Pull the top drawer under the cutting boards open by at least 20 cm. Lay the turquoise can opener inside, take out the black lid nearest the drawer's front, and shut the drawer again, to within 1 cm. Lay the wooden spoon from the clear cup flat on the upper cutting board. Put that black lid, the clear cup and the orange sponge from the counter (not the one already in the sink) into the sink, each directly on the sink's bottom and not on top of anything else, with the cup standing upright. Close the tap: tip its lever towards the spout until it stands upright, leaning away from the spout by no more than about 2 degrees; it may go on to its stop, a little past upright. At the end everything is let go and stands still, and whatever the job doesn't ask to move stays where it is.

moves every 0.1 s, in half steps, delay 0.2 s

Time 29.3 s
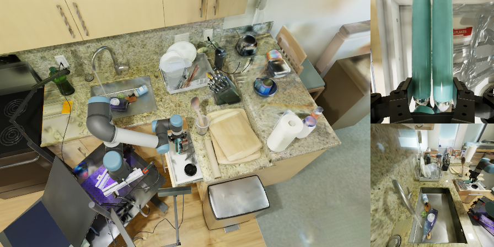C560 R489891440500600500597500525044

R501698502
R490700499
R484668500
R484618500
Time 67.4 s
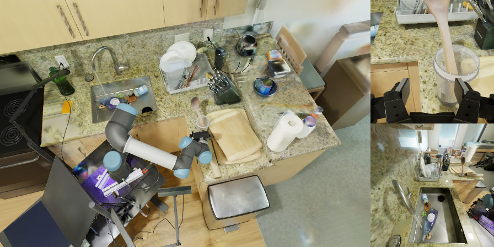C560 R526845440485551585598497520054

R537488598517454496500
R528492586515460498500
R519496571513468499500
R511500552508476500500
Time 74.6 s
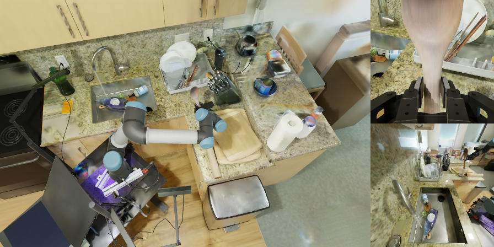C560 R523826479460542581587491548021

R581374475471506484490
R593400468467506483490
R573434473474506487490
R550462482484504492490
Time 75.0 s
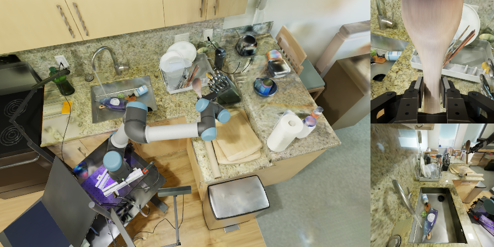C560 R528807479463549578587490548021

R530482489491502496490
R516494494
R511500497
R507502496
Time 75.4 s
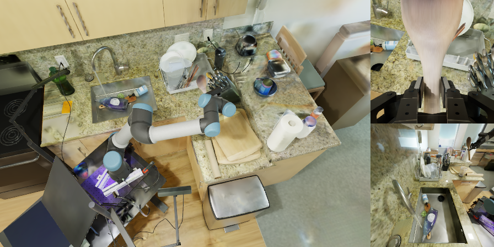C560 R535800476466557575588490547021

R505504497
R502504499
hold
hold
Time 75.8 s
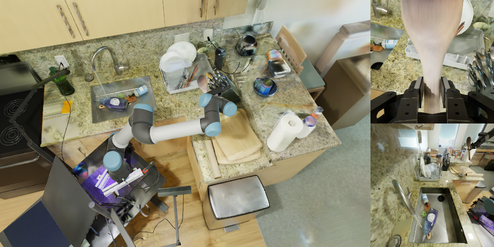C560 R535800476467558574588491547021

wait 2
R502508499498500500490
R512526495493500496490
R527556490487498495490
R543594486478496490490
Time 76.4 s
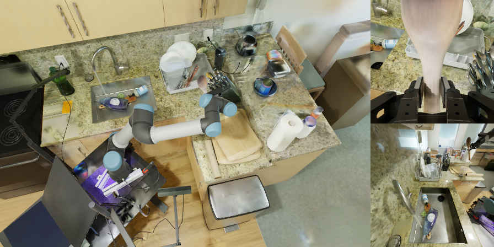C560 R536801476466558574588491547021

R561632481468494488490
R579668475459494483490
R597698469452496479490
R610720464446498476490
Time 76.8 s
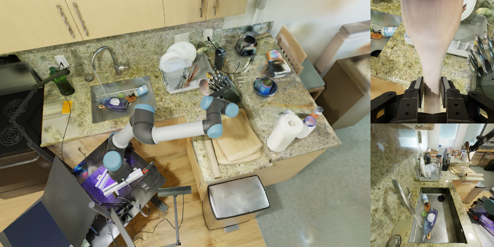C560 R542813473468567567587492549021

R622732459443502473490
R595680469454502478490
R597682467455504476490
R600680464454508472490
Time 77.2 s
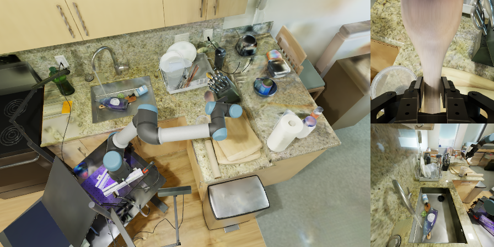C560 R555839469475583550586494551021

R609690462450512469490
R612690459449516464490
R607678460452518463490
R598658463456518464490
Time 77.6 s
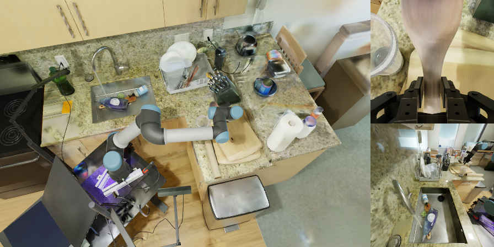C560 R566858464485592536587494550021

R583634468463518468490
R567606474470516474490
R546576483478512480490
R529548491486508488490
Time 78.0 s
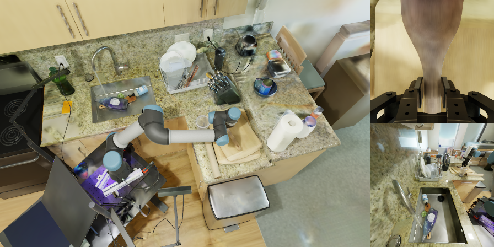C560 R579879459503599516589490544021

R515528498492504492490
R506516501
R501508502
R499506504
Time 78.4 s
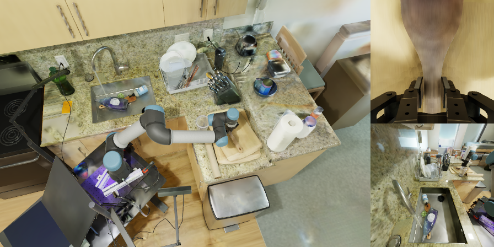C560 R583885457509599511590487541021

R499504504
R499502504
R499502504
hold
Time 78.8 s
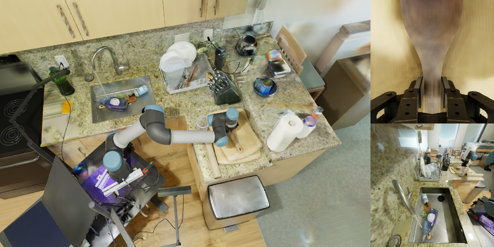C560 R583885457510599510590487541021

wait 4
R500504500
R500510500
R500514500
R500514498
R500510498500500500519
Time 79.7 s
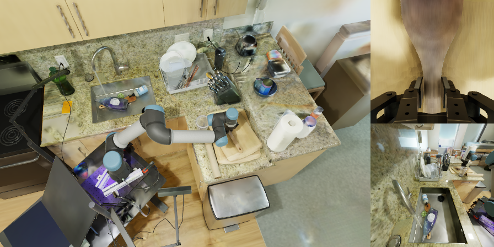C560 R583886458510599510590487542021

R500506498500500500519
R500504500500500500519
R500502500500500500519
R497474495500500500511
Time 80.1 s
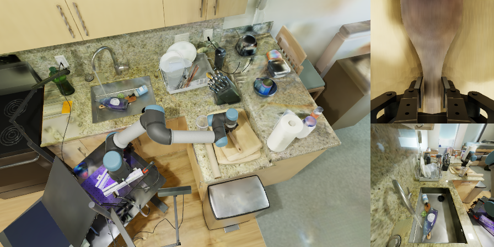C560 R583887458510599510590487542025

R496448493
R494402492497506505495
R494362490494514509495
R496348491491518510495
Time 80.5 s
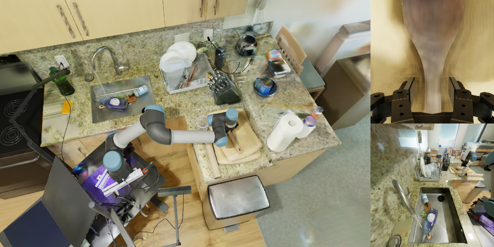C560 R582886458509599510590488542040

R498348493489522512490
R497382497492518508500
R498422500495512505500
R498454500497508503500
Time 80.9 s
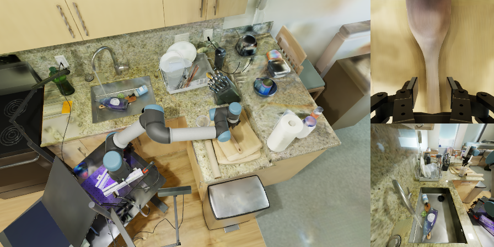C560 R582869457505600506594494535035

R500476500498504500505
R500486500498502500505
R500490500498500500505
R500492500500500500505
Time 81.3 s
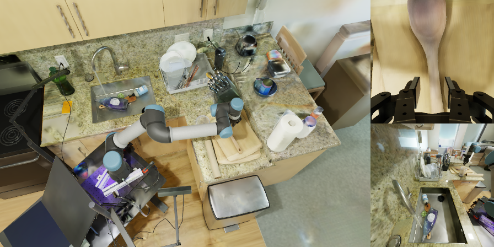C560 R582864456504600504595495532030

R500494500
R502498500
hold
hold
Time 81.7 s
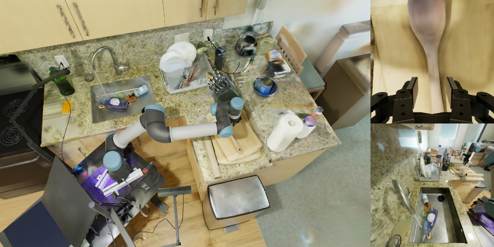C560 R582863456504600504595495532035

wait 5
R480490507
R428464529498504501500
R358434554495508505500
R291410572494512507500
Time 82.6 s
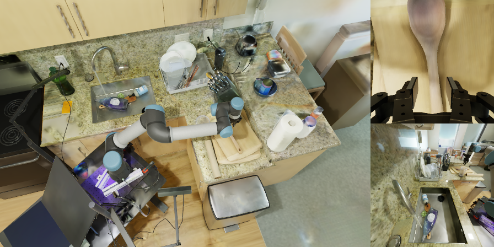C560 R581863457503600504595496532035

R317422560495510505500
R302426556495510505500
R332442542495508503500
R375458528495506503500
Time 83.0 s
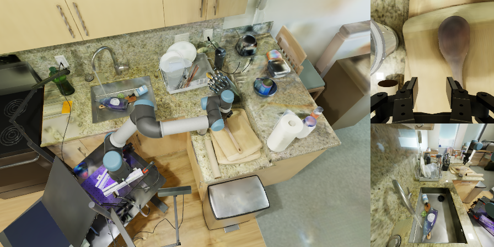C560 R560854465501600502596499528035

R417472518
R452482508
R474488506
R485490502
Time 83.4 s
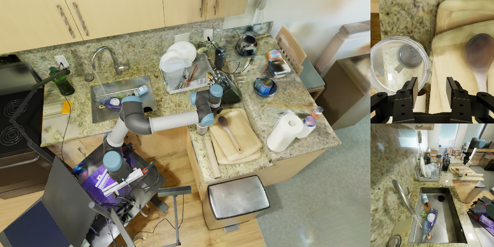C560 R547850468499600500597500526035

R491492502
R498496501
hold
hold
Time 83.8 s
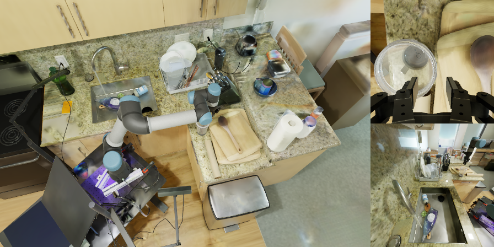C560 R544849468499600500597501525035

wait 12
R500508500
R500518500
R500518500
R500526500
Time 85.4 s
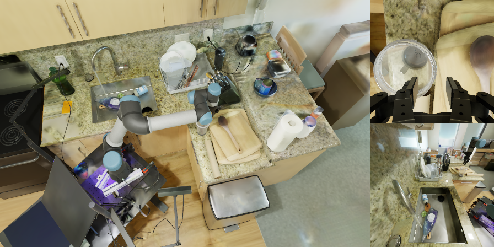C560 R544849468500600500597501525035

R500528502
R500528502
R498530501
R498528501
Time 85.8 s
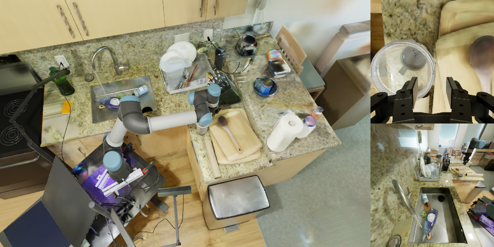C560 R545851468500600500597500525035

R498528501
R498524501
R498524501
R498522501
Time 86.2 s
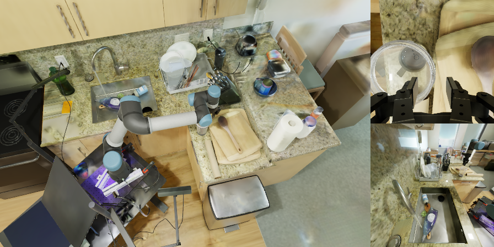C560 R545854468500600500597500525035

R498522501
R498520501
R498520501
R498518501
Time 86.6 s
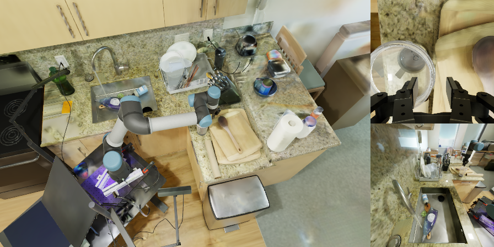C560 R545856468500600500597500525035

R498516501
R498514501
R498514501
R498514501
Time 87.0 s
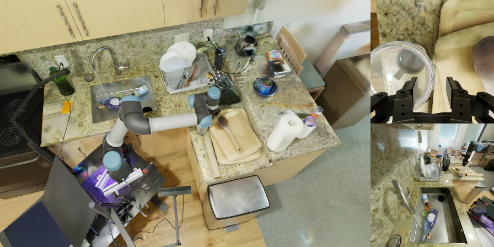C560 R545858468500600500597500525035

R498514501
R496514501
R496514501
R496514501
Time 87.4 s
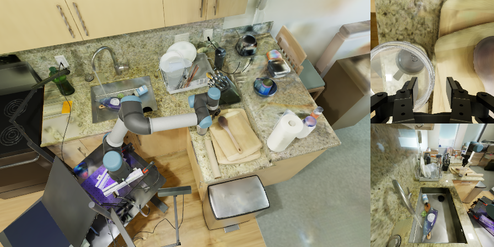C560 R545859468500600500597500525035

R498512501
R498512501
R498508501500500500465
R498506501500500500465
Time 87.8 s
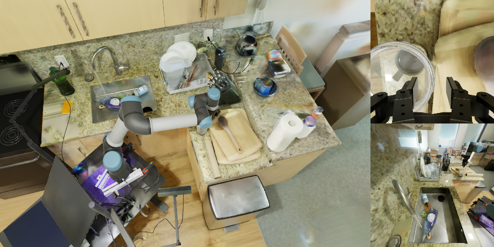C560 R545860468500600500597500525035

R496504501500500500465
R496504501
R496502501500500500480
R496500501500500500494
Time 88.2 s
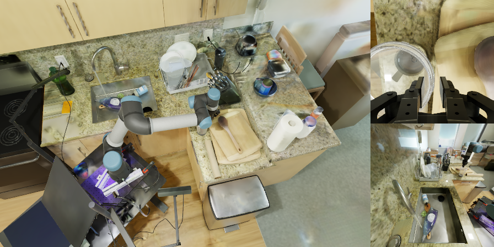C560 R545861468500600500597500525013

R496500501500500500494
R496500501500500500494
R496500501
R496500501
R496500501
R496500501
R496478501
R496456501
R486432507
R477412511
R460412519
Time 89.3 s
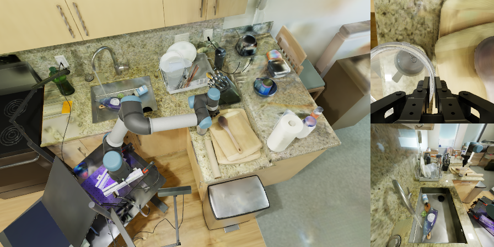C560 R545859468500600500597500525006

R446416523
R453436521
R465454516
R479470511
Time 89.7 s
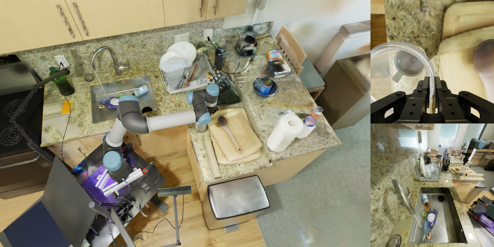C560 R541851470500600500597501525006

R486482507
R493488504
R498494501
hold
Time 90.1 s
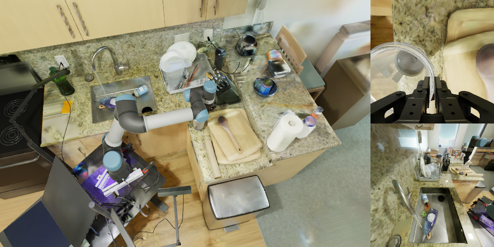C560 R538846471500600500597500525006

R502504499
R502504499
R502504499
R502504499
R502504499
R502504499
R502504499
R502504499
R500504498
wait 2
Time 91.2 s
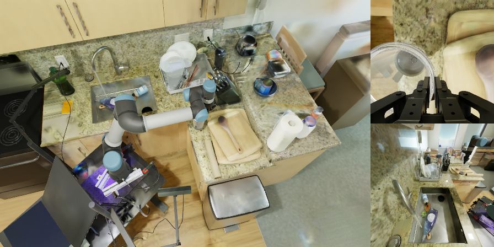C560 R538845472500600500597500525006

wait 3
R490500514
R460502552
R409502605
R346502665
R359498646
R305498679
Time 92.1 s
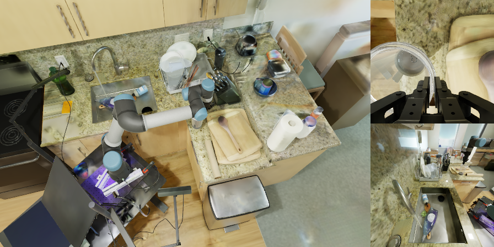C560 R534847477500600500597500525006

R348496634
R284498663
R330498623
R259500649
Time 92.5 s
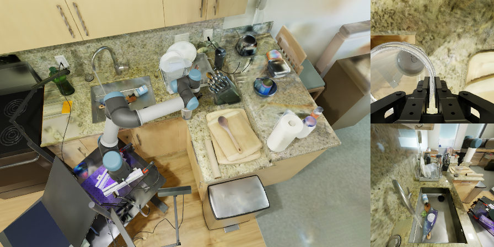C560 R514848496500600500597501525006

R308500612
R238502629
R294500594
R229504600
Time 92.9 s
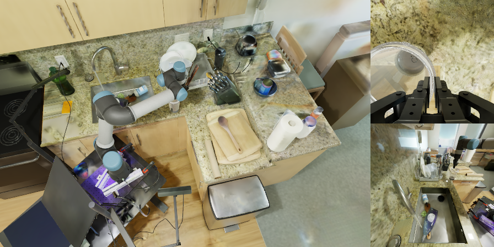C560 R490848513500600500597501525006

R289502572
R232506569
R294504548
R248508540
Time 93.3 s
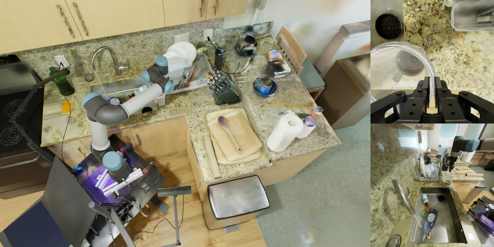C560 R458850526500600499597500525006

R225510526
R277508517
R274508504
R299508494
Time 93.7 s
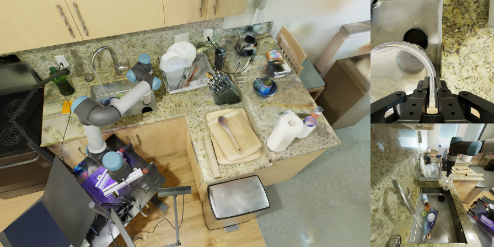C560 R432851530500600499597500525006

R335504491
R385502491
R430498492
R462496494
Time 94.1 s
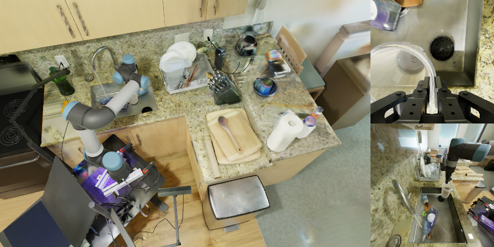C560 R408853531500600499597500525006

R480494497
R488494499
R494494499
R498494500
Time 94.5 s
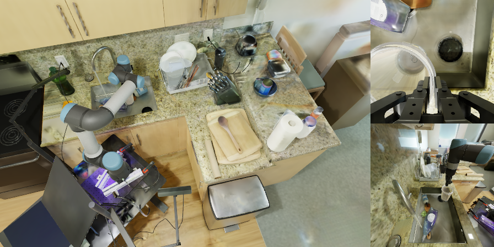C560 R402853530500600499597500525006

hold
hold
hold
hold
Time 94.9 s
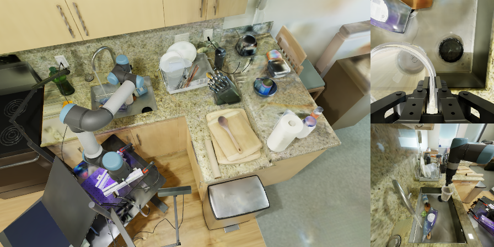C560 R401853530500600500597500525006

hold
R503522505
R507574512
R508646518
R508716517
R503758505
R500712498
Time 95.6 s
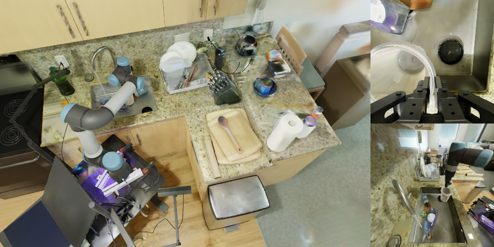C560 R402863531501600500597499525006

R496700484
R495656480
R494612482
R495572486
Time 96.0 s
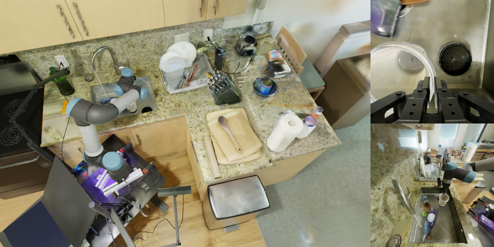C560 R402889531501600500597499525006

R498542491
R499524496
R499514496
R499510498
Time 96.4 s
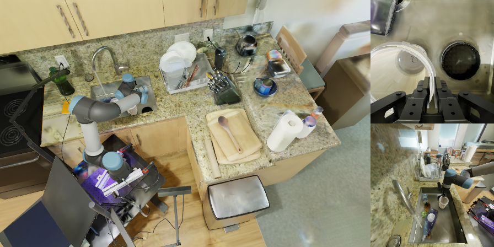C560 R401896530501600500597499525006

R499508498
R500506498
hold
hold
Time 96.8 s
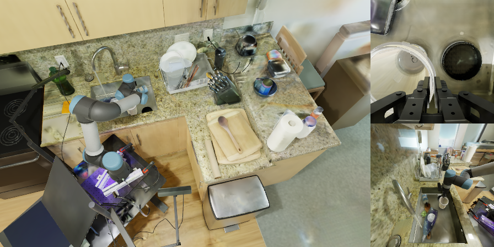C560 R401897530500600500597500525006

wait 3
R500504500
R500510500
R500512500
R500514500
R500512500
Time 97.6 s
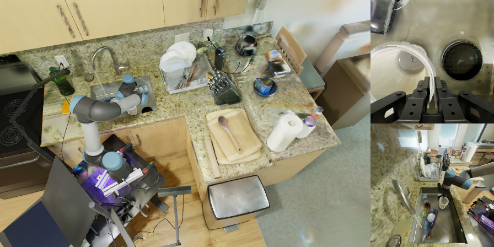C560 R401898530500600500597500525006

R500508500
R500504500500500500524
R500502500500500500524
R500500500500500500524
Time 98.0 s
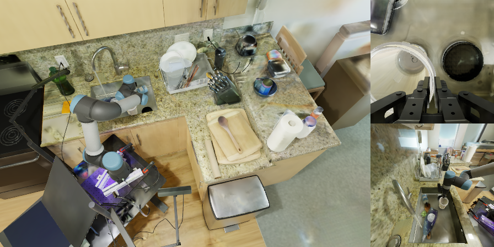C560 R401900530500600500597500525006

R500500500500500500524
R498474500500500502512
R496448499
R468418490501500513540
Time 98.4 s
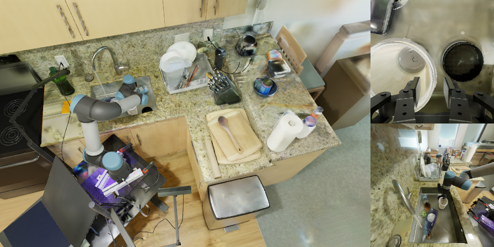C560 R401900530500600500597500525030

R439392480503498521540
R409382470504498532540
R386378462507496539540
R371380456506496543540
